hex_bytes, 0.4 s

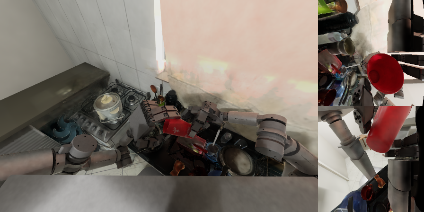R 141 476 248, -50 39 -77, -5 -90 -43, 45, tips -104 -27 156, -139 -105 135, -102 -111 137, -51 -80 42, -34 -101 42. L 38 452 269, 81 52 27, 20 -68 70, 92, tips -107 36 153, -151 135 146, -128 155 148, -46 83 41, -28 103 40. Base. Camera 893, -1 75 66, 100 1 0

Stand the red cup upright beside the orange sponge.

8017F9802800800800C908008008008008008008008008008008008008008008007D77E280B81D7E381D73A8008008008008008007F480D7FC800800800800800800800800800
